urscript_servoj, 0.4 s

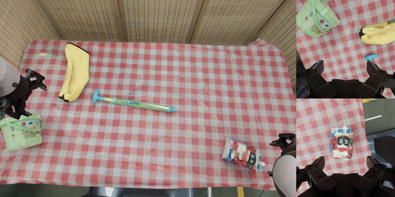R joints -16 -30 -10 -158 -6 128 35, 325 -402 239, 1 0 -100, -98 18 -1, 85. L joints -27 -23 42 -140 18 121 -117, 422 378 277, 0 0 -100, 97 -25 0, 85. Camera 263 5 864, 33 2 -94, 11 -99 2
servoj([-0.2742, -0.5211, -0.1694, -2.7504, -0.1082, 2.2362, 0.6174]) # right
rq_move(0) # right
servoj([-0.4771, -0.3963, 0.7314, -2.4403, 0.3064, 2.1181, -2.0463]) # left
rq_move(1) # left

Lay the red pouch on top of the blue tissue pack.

halt
